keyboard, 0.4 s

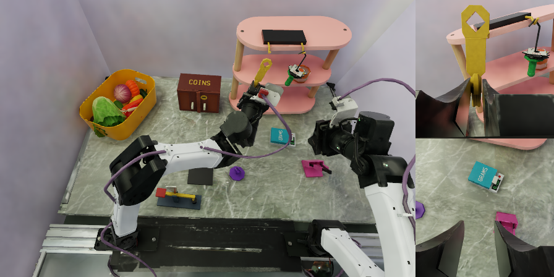R 338 596 396, -17 53 83, 97 -4 22, 40. L 147 504 525, 29 -32 90, 95 24 -22, 14. Camera 846, 1 83 55, 100 -1 0

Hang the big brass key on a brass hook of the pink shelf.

R> d37 f12 s9 i3 e9 j1 x1 L> d25 r8 w10 k5 q3 l8 x14
